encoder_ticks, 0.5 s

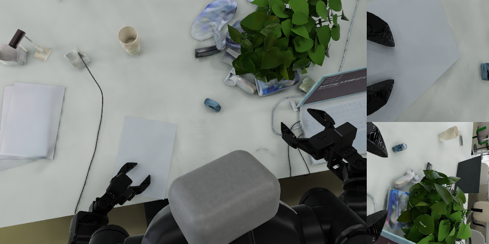R joints 58 -9 -48 -160 -31 44 32, 272 -328 237, 79 24 -57, 28 -96 -1, 92. L joints 55 25 9 -128 -9 16 -39, 190 203 9, 42 -53 -73, -79 -62 -1, 61. Camera 156 48 1130, 17 -3 -98, -18 -98 0
2711,1944,1502,229,1700,2547,2411,92,2674,2336,2145,587,1945,2235,1601,61

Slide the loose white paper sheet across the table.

2711,1944,1502,229,1700,2547,2411,92,2690,2327,2149,587,1945,2231,1608,60
